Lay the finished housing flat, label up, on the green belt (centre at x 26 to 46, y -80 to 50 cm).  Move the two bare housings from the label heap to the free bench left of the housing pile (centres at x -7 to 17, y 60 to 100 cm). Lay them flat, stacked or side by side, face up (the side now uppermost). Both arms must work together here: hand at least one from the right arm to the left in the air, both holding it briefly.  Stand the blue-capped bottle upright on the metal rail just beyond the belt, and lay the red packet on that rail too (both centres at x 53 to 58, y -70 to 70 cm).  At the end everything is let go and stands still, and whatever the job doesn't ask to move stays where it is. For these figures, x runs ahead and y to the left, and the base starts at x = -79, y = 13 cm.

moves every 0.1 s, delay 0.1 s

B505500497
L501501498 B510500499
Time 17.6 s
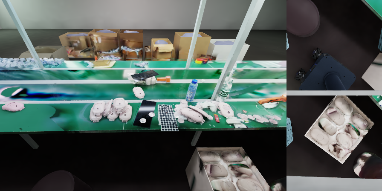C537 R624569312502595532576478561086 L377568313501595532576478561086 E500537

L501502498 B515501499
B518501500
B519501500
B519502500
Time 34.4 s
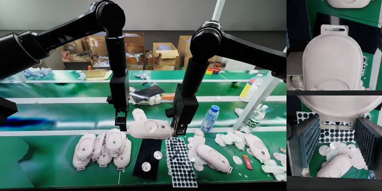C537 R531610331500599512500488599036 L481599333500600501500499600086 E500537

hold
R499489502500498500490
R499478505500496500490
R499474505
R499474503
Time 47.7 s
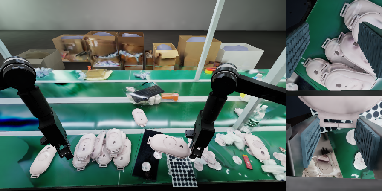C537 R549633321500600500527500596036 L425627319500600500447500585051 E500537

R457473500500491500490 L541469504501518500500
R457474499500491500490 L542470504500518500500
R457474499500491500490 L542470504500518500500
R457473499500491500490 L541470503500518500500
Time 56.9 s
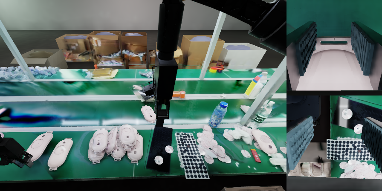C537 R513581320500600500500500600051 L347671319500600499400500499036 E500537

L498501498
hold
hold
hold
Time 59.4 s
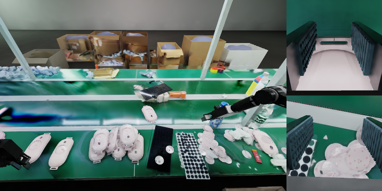C537 R611654378488586549599507512051 L348671320500600499400500499036 E500537

R583535467505519498500
R576528463505516497500
R570522460504514497500
R562515459504513497500
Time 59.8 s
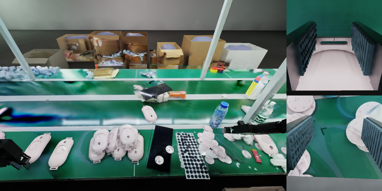C537 R642666363503583556599505487051 L348671319500600499400500499036 E500537

R554510459504511497500
R546506461504508497500
R538502464503507497500
R531500468502505497500
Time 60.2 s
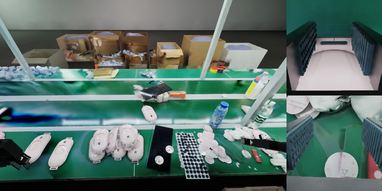C537 R661669347515579560596502474051 L348671320500600499400500499036 E500537

R524498474502504498500
R518498479502503498500
R513499485
R507499491500501499500
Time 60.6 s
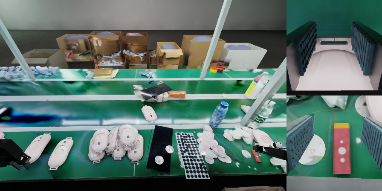C537 R669668339519577561596500470051 L348671319500600499400500499036 E500537

R503500496
hold
hold
hold
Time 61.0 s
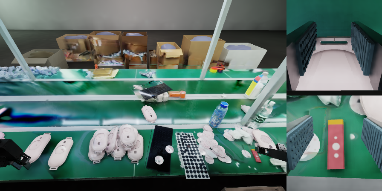C537 R669668338520577561595500469051 L348671319500600499400500499036 E500537

hold
R499506498498499501496 L501505500
R498511495497498501500 L500510500
R498513494496498502491 L500512500
R498514494495498501494 L500512500
R499514496497500502494 L500512500
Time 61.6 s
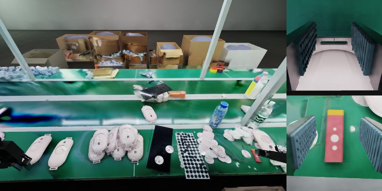C537 R669672335517580557596500472041 L347675319499600499400499499036 E500537

R499514497498499501500 L500512500
R499515498 L501511500
R499515499 L501510500
R499509500 L500506500
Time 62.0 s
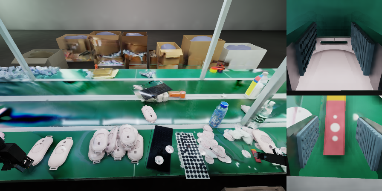C537 R669678334516582556596500473040 L347680319499600499400499499036 E500537

R500505500 L500503500
R500504500 L500503500
R500503500500500500470 L500503500500500500517
R500501500500499500470 L500501500500500500517
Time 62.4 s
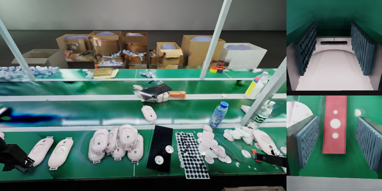C537 R669680334516582556596500473030 L347681319499600499400499499037 E500537

R500500500500500500481 L500500500500500500516
R500501500500501501487 L500500500500500500506
R500501500500499500487
R499500500500500500487
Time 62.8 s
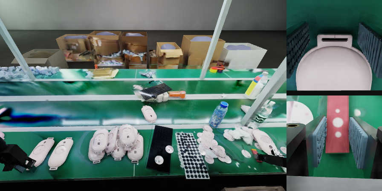C537 R669680335515582556596500474023 L347681320499600499400499499051 E500537

hold
R501488500 L500488500
R500476500 L500475500
R495464510499501501490 L500471500
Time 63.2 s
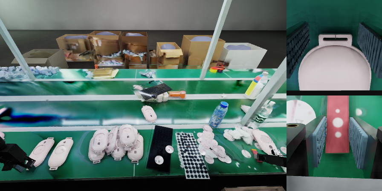C537 R668674335515582555597500474023 L348675319499600499400499499051 E500537

R489458520498501501490 L500472500
R487455526498501501490 L500472501
R487455526498501501490 L499472501
R486455526498501501490 L499473500
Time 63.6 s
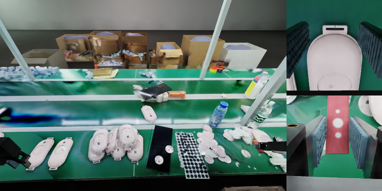C537 R664659342514585551596500472023 L347665319499600499400499499051 E500537

R486455526 L500472500
R486455527498500500490 L500472501
R486456526498500500490 L500472501
R485455527498500501490 L500472500
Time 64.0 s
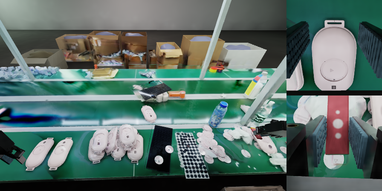C537 R658641352514587548596500472023 L348653319499600499400499499051 E500537

R486455526498501501490 L500472500
R485455526498501501490 L500473501
R485456525498500500490 L500472501
R484456525498500500490 L500472501
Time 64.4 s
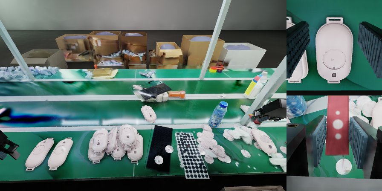C537 R653623363514589544596500471023 L348641319500600499400500499051 E500537

R485456525498500501490 L500472501
R491473515 L501484501
R496491505 L500496500
hold
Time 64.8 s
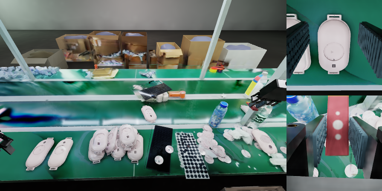C537 R649611370513589543596500471023 L348634319500600499400500499051 E500537

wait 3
B504499500
B509498500
B514496500
B517495500
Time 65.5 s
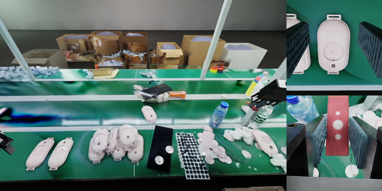C537 R649611370513589543596500471023 L348634320500600499400500499051 E500537

B518494500
B518494500
B518494500
B518494500
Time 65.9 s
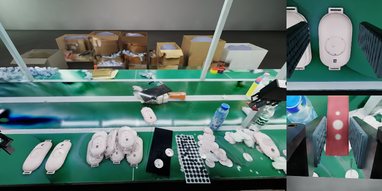C537 R649612374512589543596500472023 L348635320500600499400500498051 E500537

B517493500
B517493500
B517493500
B518494500
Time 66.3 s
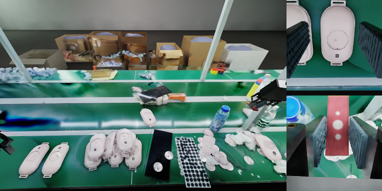C537 R650612375512589543596500472023 L350635322500600499400500498051 E500537

B518494500
B518494500
B518494500
B518494500
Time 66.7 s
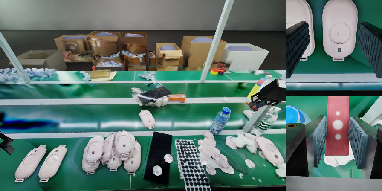C537 R650611379512589543596500473023 L350634323500600499400500497051 E500537

B518493500
B517493500
B517493500
B517494500
